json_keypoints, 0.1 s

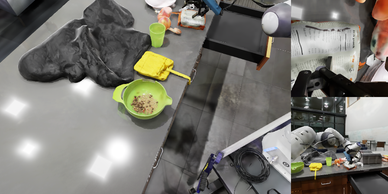R 840 -56 66, 38 51 -77, 46 62 64, 84. Camera 55 621 763, 46 -23 -86, -46 -89 -1
{"arm": {"points": [793.7, -117.6, 158.6, 815.7, -88.4, 32.9, 863.9, -24.2, 99.7]}}

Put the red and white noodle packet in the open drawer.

{"arm": {"points": [753.1, -155.0, 153.2, 776.0, -125.5, 27.9, 824.4, -62.3, 94.7]}}
